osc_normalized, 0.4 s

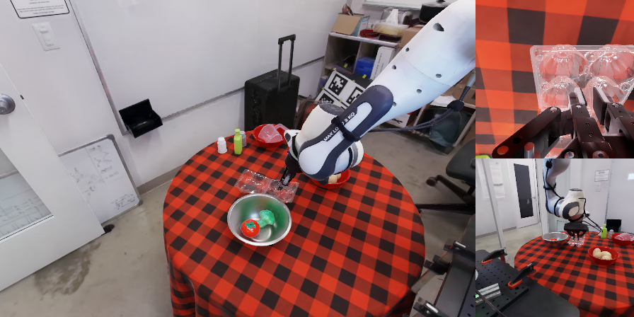R 673 -32 67, 31 14 -94, -35 94 2, 15. Camera 305 489 699, 58 -52 -63, -68 -73 -4

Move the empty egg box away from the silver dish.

[-0.199, -0.106, -0.002, -0.140, 0.415, -0.040, 1.00]
